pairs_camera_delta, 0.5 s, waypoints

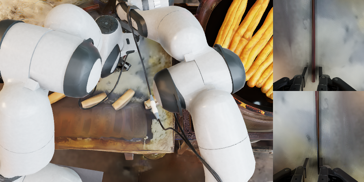R 46 -265 1377, 0 36 93, -83 -51 20, 25. L -80 -94 1318, 2 28 96, 84 51 -17, 26. Camera 1228, 0 -33 -95

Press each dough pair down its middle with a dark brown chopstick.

R: position x=-3 y=-9 z=+4 rotation rx=+0.4 ry=-0.9 rz=-0.2 grip=+1 | L: position x=+0 y=+1 z=+3 rotation rx=+0.0 ry=+0.0 rz=+0.1 grip=-1
